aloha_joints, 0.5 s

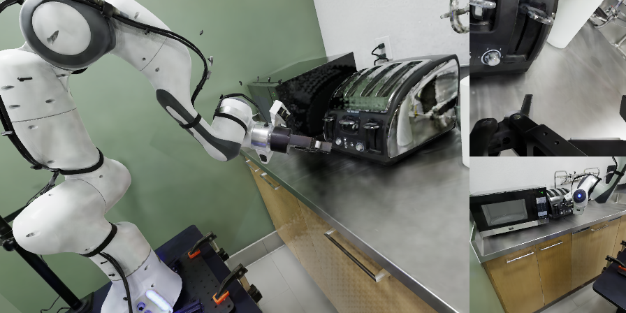R joints -43 17 43 -137 -110 116 -70, 571 -176 364, 47 -79 -38, -61 -61 50, 88. Camera 129 -585 658, 36 87 -34, 79 -48 -38
[-0.751, 0.291, 0.746, -2.394, -1.917, 2.031, -1.223, 1.00]

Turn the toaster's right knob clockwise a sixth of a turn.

[-0.872, 0.457, 0.844, -2.359, -2.273, 2.076, -1.506, 1.00]
